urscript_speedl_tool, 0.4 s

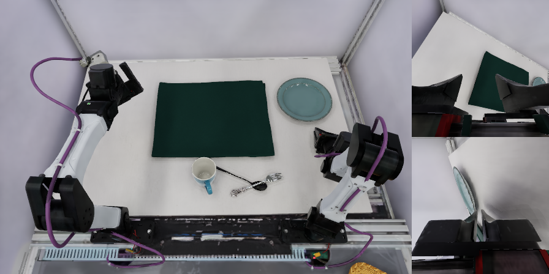R 399 931 531, 19 49 85, -10 87 -48, 11. L -286 719 581, -11 52 85, 89 -32 31, 87. Camera 957, -3 87 48, 100 3 0

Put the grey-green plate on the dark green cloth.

speedl(in_tool([-0.050, -0.052, 0.092, 0.01, -0.23, -0.13]), a=5) # right
rq_move(183) # right
speedl(in_tool([0.000, 0.000, 0.000, 0.00, 0.00, 0.00]), a=5) # left
rq_move(0) # left
